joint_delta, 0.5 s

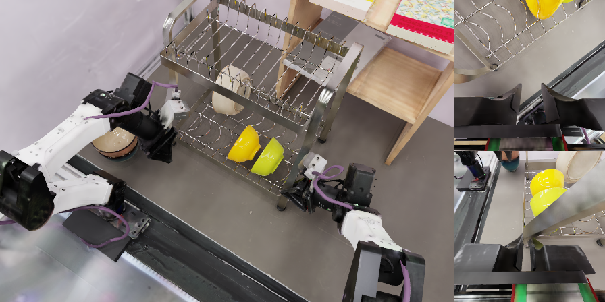R joints 18 88 39 3 -64 -42, 258 -71 107, 1 95 -30, 100 -2 -2, 13. L joints 3 53 40 -53 30 28, 184 245 118, 37 -48 -80, -56 -80 22, 43. Camera -165 -161 984, 43 27 -86, 53 -85 0

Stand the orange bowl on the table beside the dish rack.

R500500500500500500487 L430552392935633172502
